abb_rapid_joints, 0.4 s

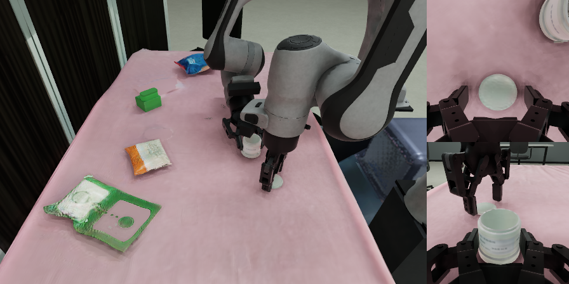R joints 6 39 7 -126 84 111 152, 414 69 25, -19 94 -29, 98 19 -1, 47. L joints -25 9 13 -160 -11 169 -21, 365 184 18, 0 0 -100, -44 -90 0, 68. Camera 481 653 507, 5 -77 -64, -100 -6 0
T_ROB_R: MoveAbsJ [5.7,39.4,7.1,-125.6,84.4,110.5,151.8], vmax, fine, tool0;
T_ROB_R: g_MoveTo 46.8;
T_ROB_L: MoveAbsJ [-25.4,9.3,12.6,-160.1,-10.5,169.1,-21.4], vmax, fine, tool0;
T_ROB_L: g_MoveTo 68.0;

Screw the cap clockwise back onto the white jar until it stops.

T_ROB_R: g_MoveTo 6.8;
T_ROB_L: MoveAbsJ [-24.5,9.4,11.7,-160.1,-10.5,169.2,-21.3], vmax, fine, tool0;
T_ROB_L: g_MoveTo 28.1;
